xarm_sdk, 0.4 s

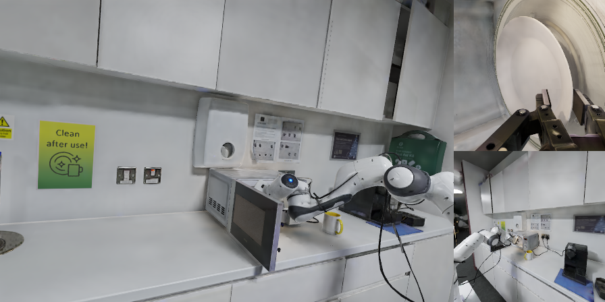R 874 200 82, 78 -8 -62, -62 6 -78, 30. Camera -138 970 477, 86 -50 -9, -49 -87 11
arm.set_servo_cartesian([873.6, 200.2, 82.5, -128.6, -0.3, -96.0])
arm.set_gripper_position(289)

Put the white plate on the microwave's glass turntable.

arm.set_servo_cartesian([818.1, 207.1, 95.3, -128.7, -0.4, -96.0])
arm.set_gripper_position(292)
